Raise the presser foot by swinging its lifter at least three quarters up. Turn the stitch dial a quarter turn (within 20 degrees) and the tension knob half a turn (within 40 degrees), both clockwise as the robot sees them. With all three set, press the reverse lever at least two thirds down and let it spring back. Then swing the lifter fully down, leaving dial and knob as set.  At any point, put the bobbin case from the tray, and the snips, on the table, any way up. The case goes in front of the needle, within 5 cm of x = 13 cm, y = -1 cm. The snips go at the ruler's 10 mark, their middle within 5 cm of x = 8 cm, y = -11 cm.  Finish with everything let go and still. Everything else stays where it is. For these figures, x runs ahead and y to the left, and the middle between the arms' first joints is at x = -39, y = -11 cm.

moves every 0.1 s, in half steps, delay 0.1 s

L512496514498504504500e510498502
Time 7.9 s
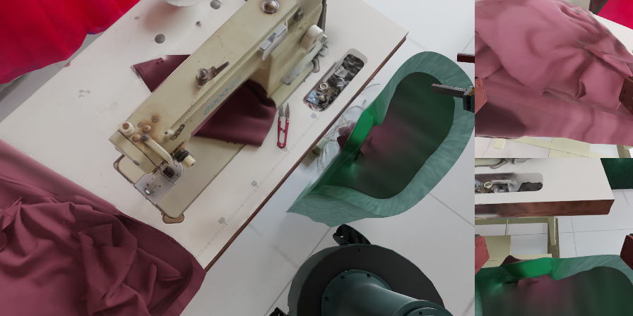C574 R605653336441563551568503574086e705634261 L453652192430539560553472580086e564640109

R496494498 L549488553496516517500e532492509
R496494498 L585468585494526532500e557482516
R499496498 L599448594495528539500e568476523
R497496500 L590440584498522537500e561476524
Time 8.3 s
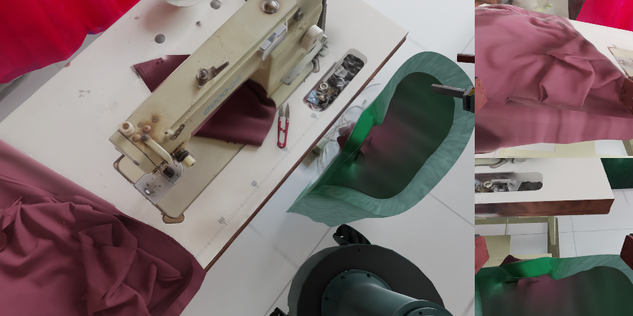C574 R605653336442563551568503574086e705634261 L467644207433527569570490571086e571638112

R496496498 L560454553501512523500e540482515
L526482520501506507500e515492505
L508500506
L505504506
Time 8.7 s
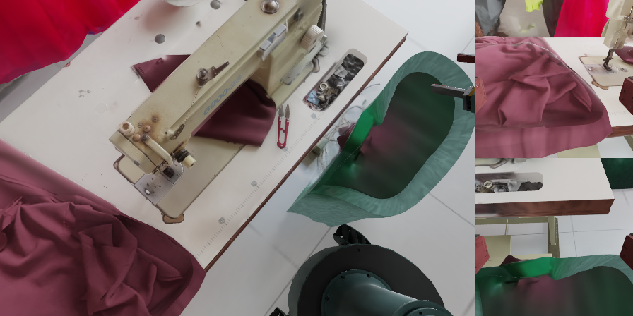C574 R605653336441563551568503574086e705634261 L474639214435520573574498567086e578635115

L505500506
L505500506
L504500505
L503502503
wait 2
L504504510e500502506
L510514539502506496500e489510521
L519528576502512490500e473524539
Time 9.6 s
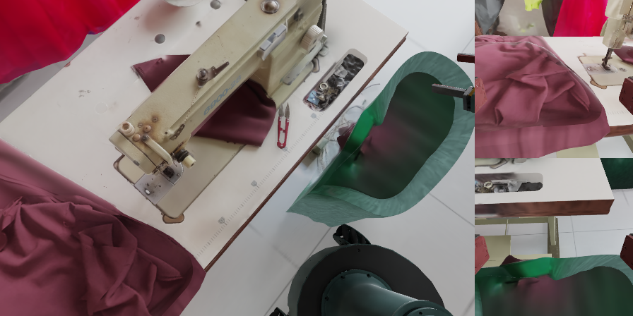C574 R605653336441563551568503574086e705634261 L476640217437521574575496565086e576637118

L530536612501518486500e458532558
L543538643498524483500e446536575
L556536664495530483500e434534588
L570530676494536484500e423528600
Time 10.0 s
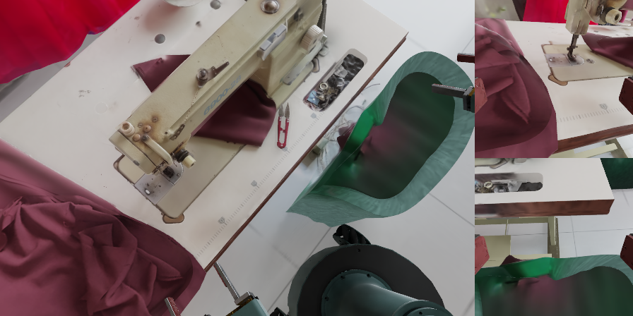C574 R605653336441563551568503574086e705634261 L486650247454530584585487551086e566642133

L581522682491538487500e416518611
L588514676485540492500e412504618
L592508659480542496500e410490619
L589504640476542500500e410476619
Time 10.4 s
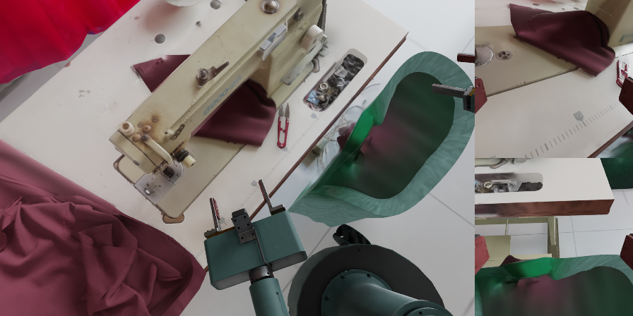C574 R605653336441563551568503574086e705634261 L506656284485543589595483525086e548643156

L581504616473540505500e413462614
L565502589471534510500e421450604
L548502567470530511500e432442595
L531498547471524512500e441438584
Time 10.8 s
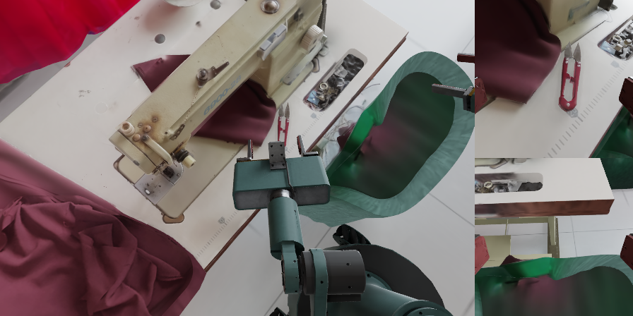C574 R605653336441563551568503574086e705634261 L520658303504560580599490503086e533636176

L517500528474518513500e452442566
L505498517479514513500e463450551
L499498511484510512500e475460538
L498496504490506506500e487476522
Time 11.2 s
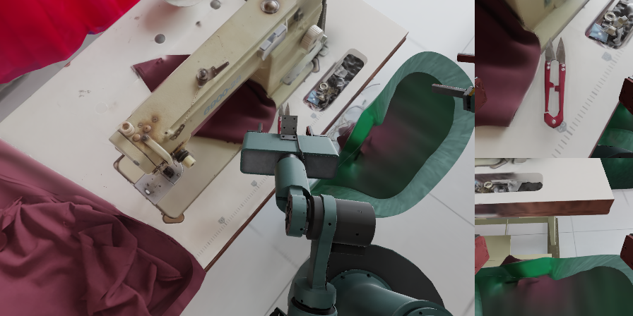C574 R605653336441563551568503574086e705634261 L524659309507576565600499490086e523625190

Le495492507
hold
hold
hold
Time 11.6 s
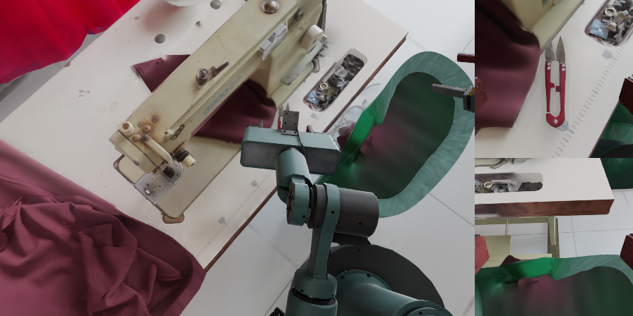C574 R605653336441563551568503574086e705634261 L524658309507577564599500489086e522623192

hold
L500512503500498500460
L502520506500498500460
L502522506500500500460
L501522504500500500476
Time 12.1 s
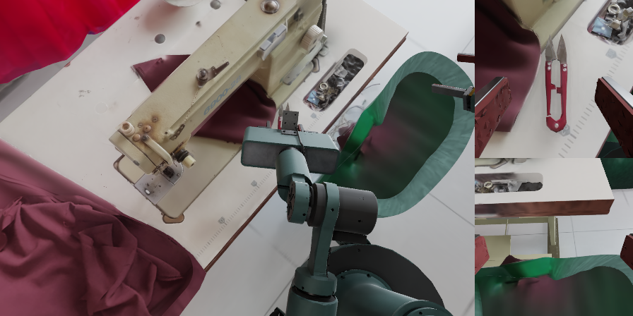C574 R605653336441563551568503574086e705634261 L524661310507577564599500489040e522623192

L501522504500500500489
L501522507
L502520506
L501518504
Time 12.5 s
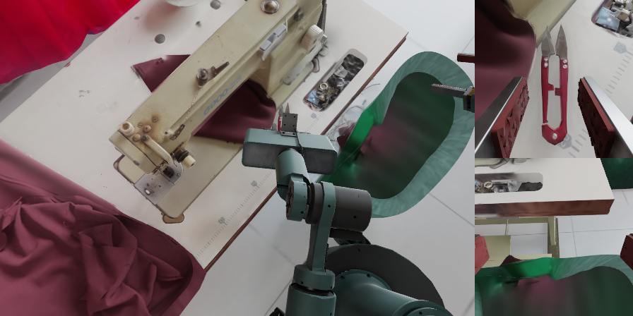C574 R605653336441563551568503574086e705634261 L525666311507577564599500489030e523622193

L500514503
L500512503
L500514503
L500514503
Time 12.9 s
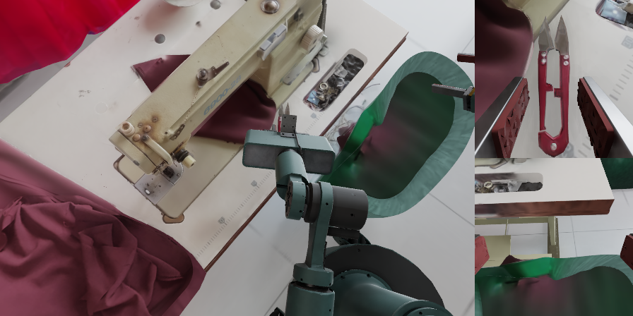C574 R605653336441563551568503574086e705634261 L525669312507577564599500489030e523622193

L500508503
L500502500500500500477
L500500500500498500477
L500500500500498500489
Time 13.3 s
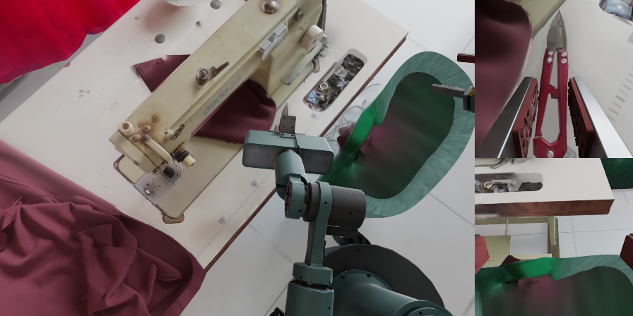C574 R605653336441563551568503574086e705634261 L524670312506577564599500490018e523622193

L500500500500500500490
L500500500500500500490
L499492498
L499484496
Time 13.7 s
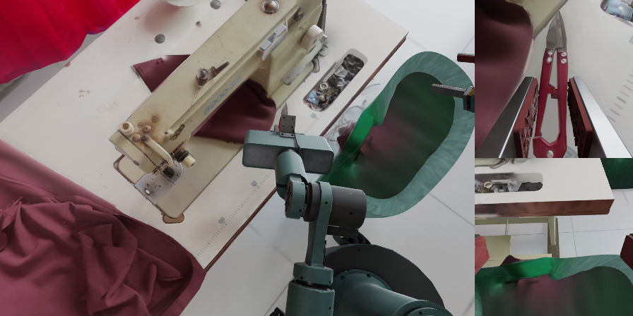C574 R605653336441563551568503574086e705634261 L524670312506577564599500490018e523622193

L498482494
L498482494
L498482494
L498482494
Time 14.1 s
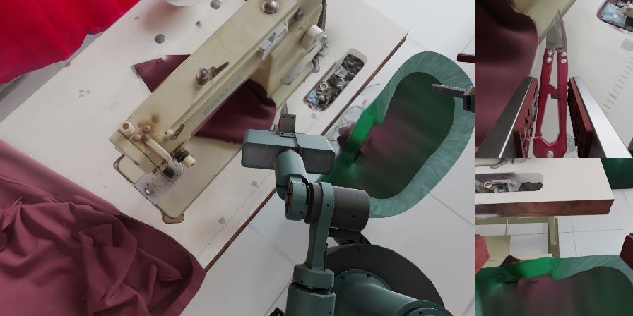C574 R605653336441563551568503574086e705634261 L524666311506577564600500490018e523623192

L497490497
hold
hold
hold
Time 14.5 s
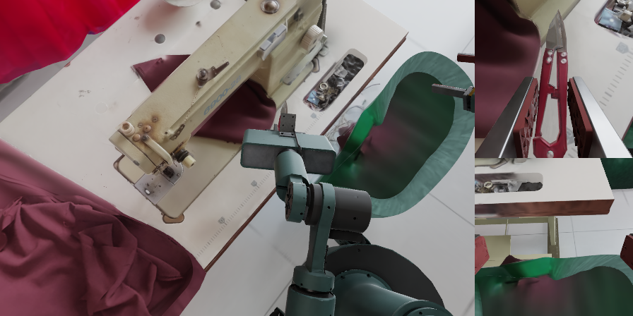C574 R605653336441563551568503574086e705634261 L524664311506577564600500490018e523623192

L497498497500502500490e500502497
L495496491500504500490e506506495
L487492482500508500490e515510492
L481490472499510498490e520512490
L475490463499512498490e526514487
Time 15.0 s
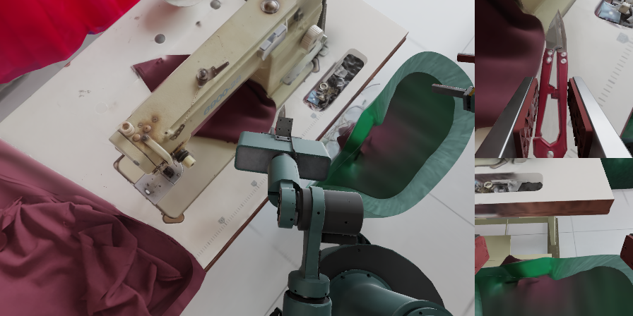C574 R605653336441563551568503574086e705634261 L521663307510577563599501484018e526625190

L470494451499514498490e531516486
L465500443500514497490e534516484
L466506437500514497490e534514484
L469512431499514498490e534512484
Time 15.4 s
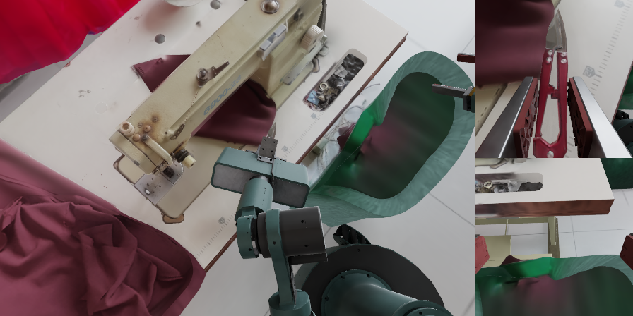C574 R605653336441563551568503574086e705634261 L513662295517577561596500472018e532628187

L473514433500512500490e532510485
L480516441502510499490e528510486
L485514452502508499490e520506490
L492508473e512502495
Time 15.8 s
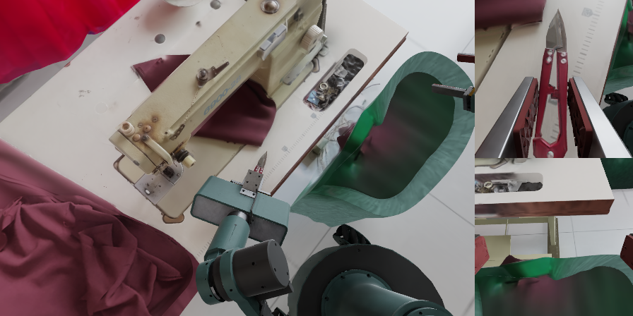C574 R605653336441563551568503574086e705634261 L508665282523577560593501464018e537630185

L498504491e504500499
hold
hold
hold
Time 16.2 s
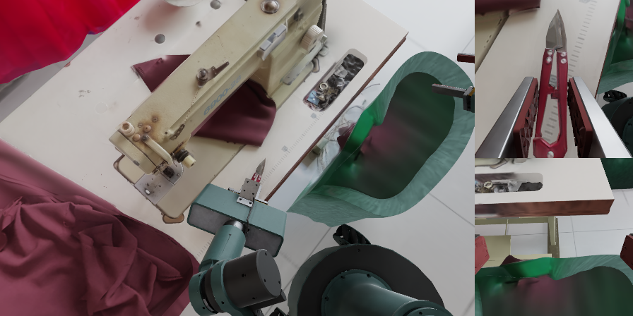C574 R605653336441563551568503574086e705634261 L508666281523577560593500464018e539630184

hold
L502508499
L502518499
L500514500
L499512498
L499516498
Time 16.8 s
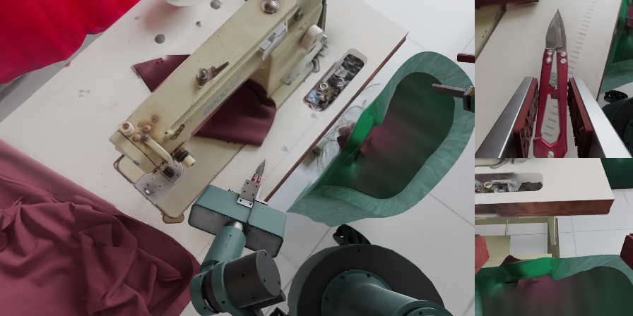C574 R605653336441563551568503574086e705634261 L508668281523576560593501464018e539631183

L500512500
L500504500500500500523
L500500500500500500523
L500500500500500500513
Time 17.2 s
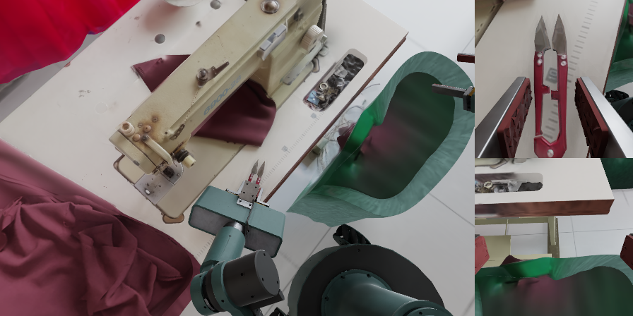C574 R605653336441563551568503574086e705634261 L508670280523576560593500464040e539631183

hold
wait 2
L499490498
L498480494
L498478494
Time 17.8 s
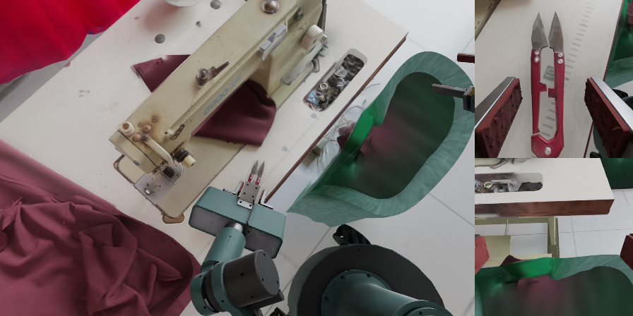C574 R605653336441563551568503574086e705634261 L508669279523577560593500464040e539631183

L496478495
L496476495
L498476494
L500486497
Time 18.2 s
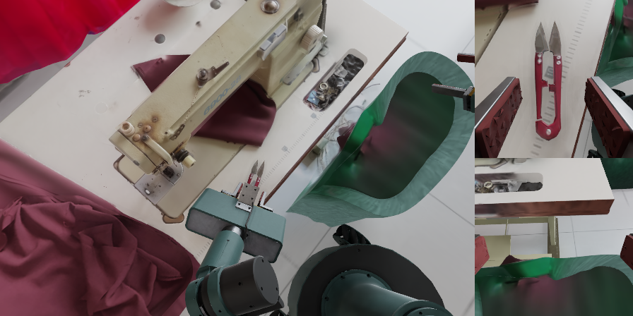C574 R605653336441563551568503574086e705634261 L507664278524577560593500464040e539630184

hold
hold
hold
L496500501e494500500
L484500500499494498500e488504495
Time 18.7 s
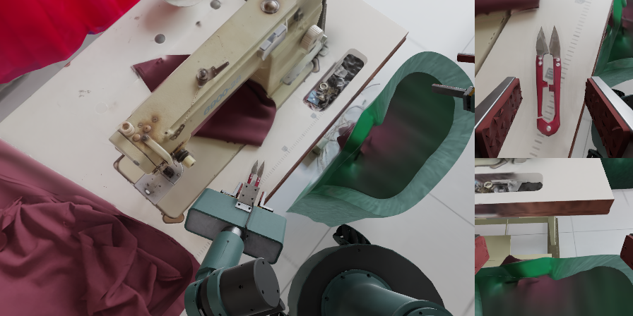C574 R605653336441563551568503574086e705634261 L507663278523577560593500464040e538631183

L472500501500486497500e481510487
L459500502503480497500e474516480
L449498500505476496500e466520474
L441496499506472495500e457520469
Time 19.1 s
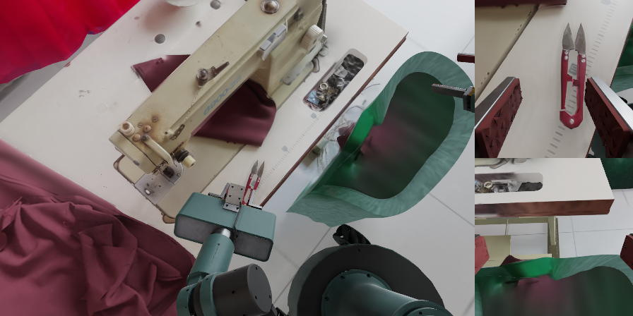C574 R605653336441563551568503574086e705634261 L499663278517575564597497478040e532633180

L436494500506470492500e451520466
L434490497508468491500e444518461
L431484494509468489500e442518455
L432482493512470487500e439514455
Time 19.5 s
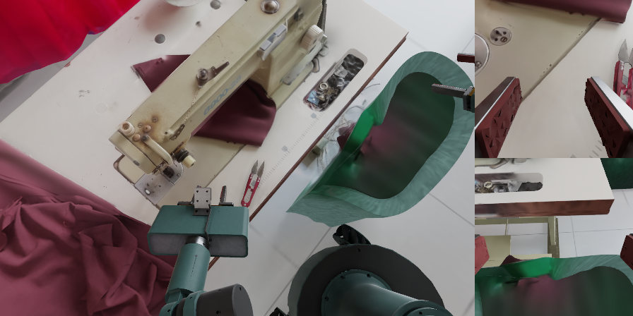C574 R605653336441563551568503574086e705634261 L484661278506570571599489503040e521637172

L435480493514470485500e438510451
L441478491512470484500e437506449
L444476488512472484500e438502451
L450476486514476482500e441498451
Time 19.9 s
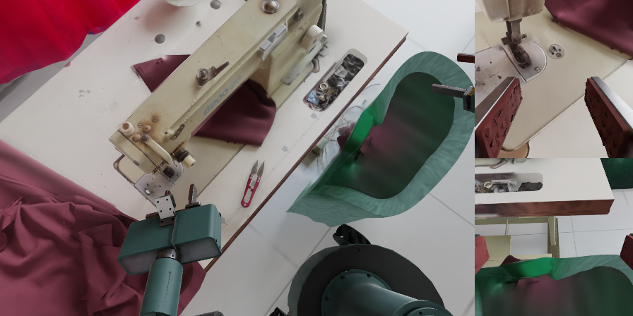C574 R605653336441563551568503574086e705634261 L471656276496562578594475524040e508639161

L458478486513480481500e445494453
L463478488511482482500e449492457
L468478488511484482500e456490462
L475482487510486484500e462490466
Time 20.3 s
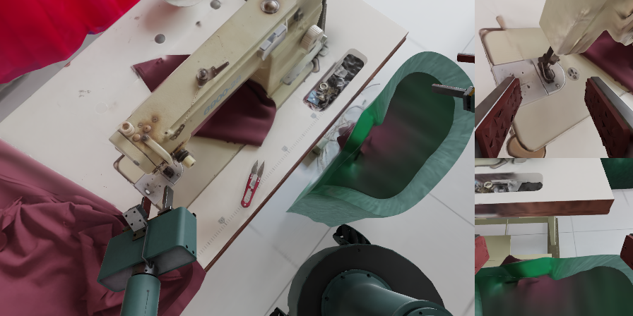C574 R605653336441563551568503574086e705634261 L464651274493556582586461534040e498638153

L482486489505490488500e471490473
L488492492503494492500e478492482
L492494497503496495500e488496489
L496498498e496498495
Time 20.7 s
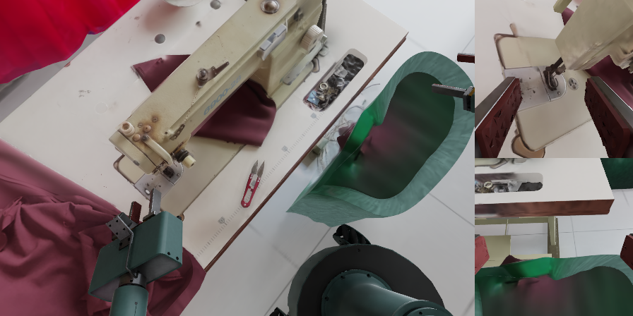C574 R605653336441563551568503574086e705634261 L460648272492553584579452538040e492636148

hold
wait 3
L497500503502496493500e500500503
L486502512506486471500e501498513
L476502521511476445500e503494527
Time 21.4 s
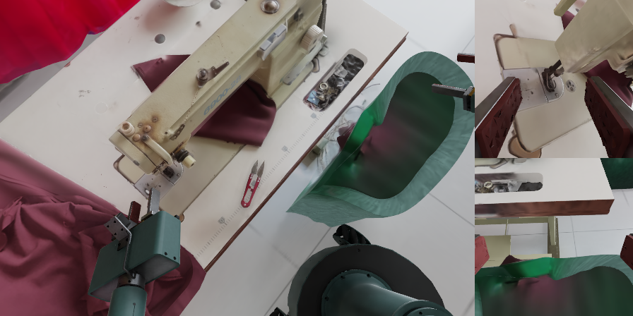C574 R605653336441563551568503574086e705634261 L459648273493552585572443540040e492635149

L470496529515468426500e505492536
L467490535517464413500e504488541
L468484536518464409500e504486541
L471480534519468416500e503488537
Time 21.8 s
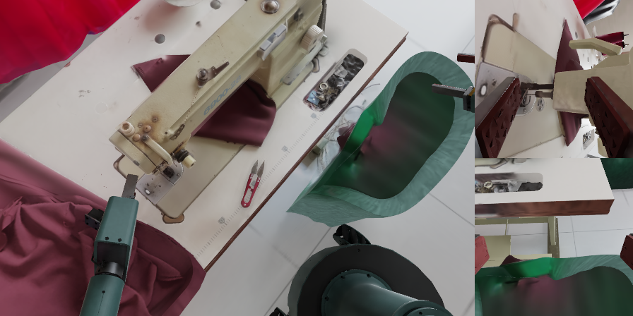C574 R605653336441563551568503574086e705634261 L452647280500543590510410542040e493634156

L477482528517476434500e505490530
L488488516510486460500e503494519
L495494507505496485500e501498507
hold
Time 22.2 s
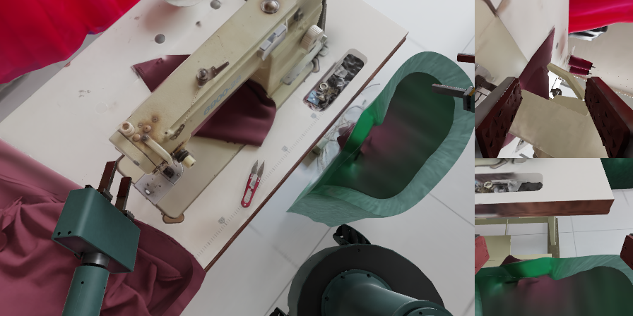C574 R605653336441563551568503574086e705634261 L449644284502535594476409534040e494632160

hold
hold
hold
L504506507500500500460
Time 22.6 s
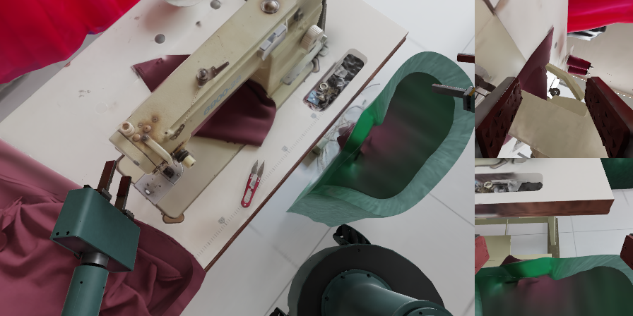C574 R605653336441563551568503574086e705634261 L449644284503534594475409533040e494632161

L507512517500500500460
L509514522500500500475
L507512520500500500493
L507512520
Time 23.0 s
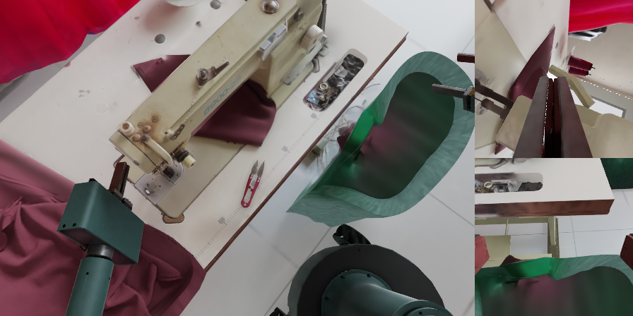C574 R605653336441563551568503574086e705634261 L450647288502534594474409533000e495631163

L506514522
L506510524
L506506524
L504504526
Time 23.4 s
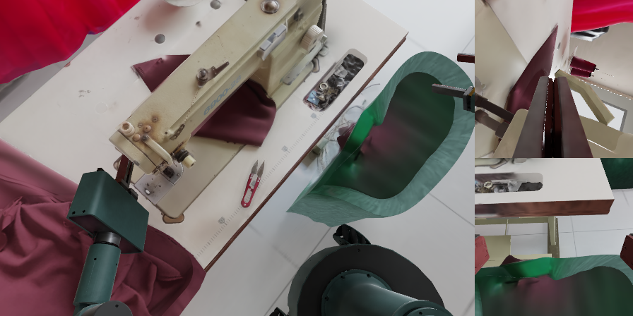C574 R605653336441563551568503574086e705634261 L451649292502534594475409533000e495630167

L501502526
L497496524
L493490522
L490484519
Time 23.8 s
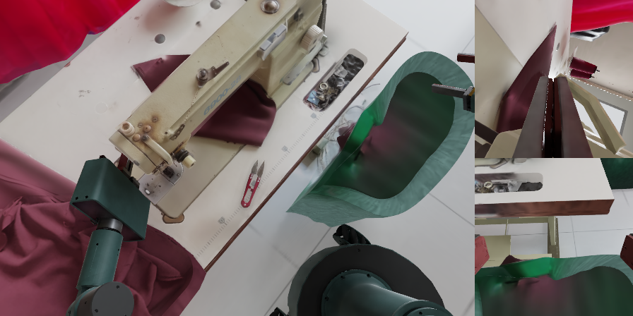C574 R605653336441563551568503574086e705634261 L450650298502534594475409534000e493626171

L489480518
L489478515
L489478512
L492476507
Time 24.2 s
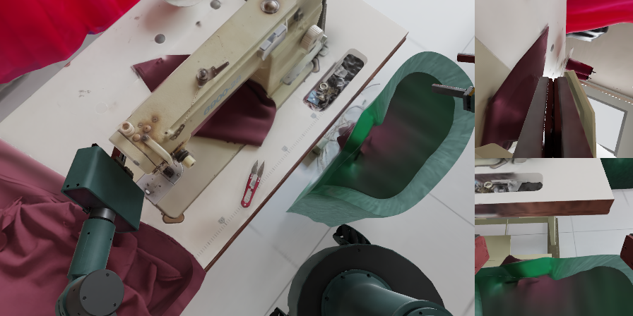C574 R605653336441563551568503574086e705634261 L448646301502534594475409534000e491623174

L495472504
L495486494
L494498487
L494502487
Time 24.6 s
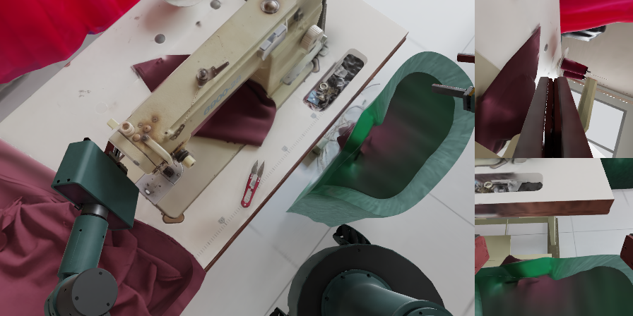C574 R605653336441563551568503574086e705634261 L447642301502534594475409533000e490622174

L495502488
L495502488
L497502487
L496502490
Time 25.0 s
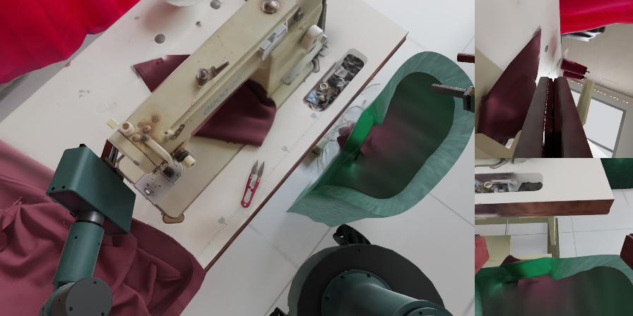C574 R605653336441563551568503574086e705634261 L446642298502534594475409533000e490623172

L498500491
L498496491
L496498493
L498498494
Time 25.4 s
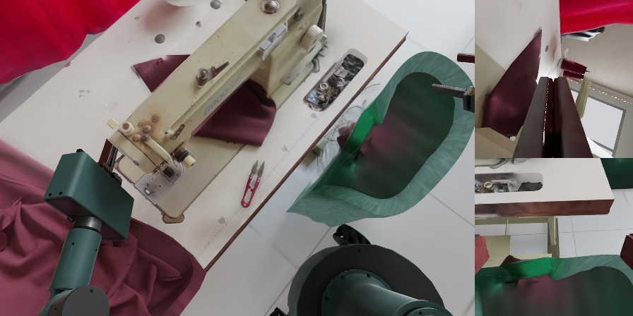C574 R605653336441563551568503574086e705634261 L446641296502534594475409533000e490624171

L499498493
L499498493
L498490491500500500540
L498482489500500500540
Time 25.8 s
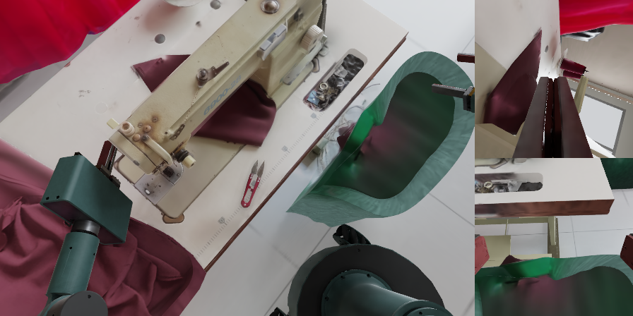C574 R605653336441563551568503574086e705634261 L445640295502534594475409533012e489624170

L499490493500500500529
L500500497500500500511
hold
hold
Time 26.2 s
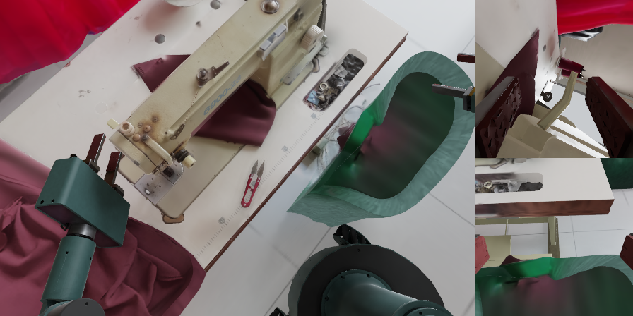C574 R605653336441563551568503574086e705634261 L445639294502534594475409533041e489625169

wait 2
L499500498500498500500e500502497
L494502490505492496500e503514482
L491506478509486492500e507526462
L495510467514482488500e512538444
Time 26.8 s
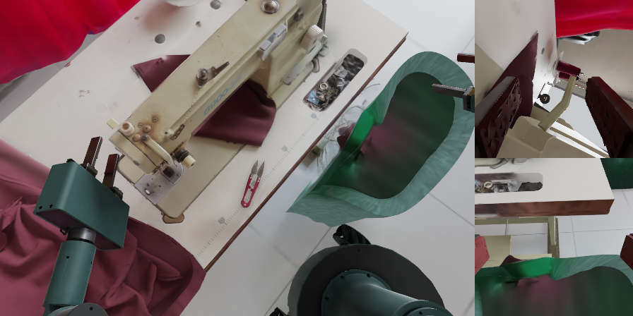C574 R605653336441563551568503574086e705634261 L444639292499531595472409530041e490627166

L505508458519480486500e517544429
L520502450524482482500e521544415
L539496444527486476500e524542407
L558488438530488471500e529538403
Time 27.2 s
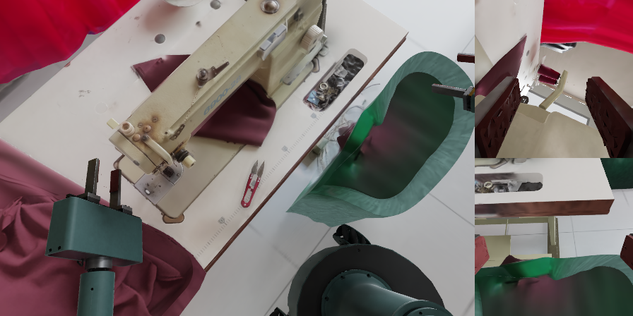C574 R605653336441563551568503574086e705634261 L447638281487513598455411506041e494636148

L574480432532492467500e532530400
L582474430533498465500e532522403
L582470430532500464500e530514410
L575470434528502462500e528508420
